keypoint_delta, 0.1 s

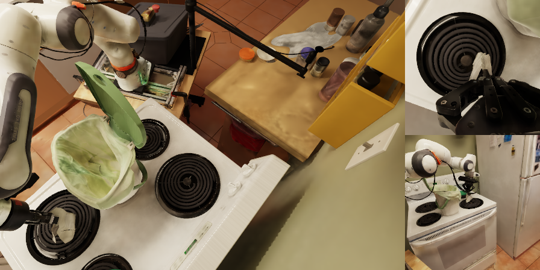R -454 722 70, 22 98 1, 98 -21 -4, 3. Camera 826, 1 89 45, 100 -1 0

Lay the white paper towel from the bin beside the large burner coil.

R498504501495500498487503499
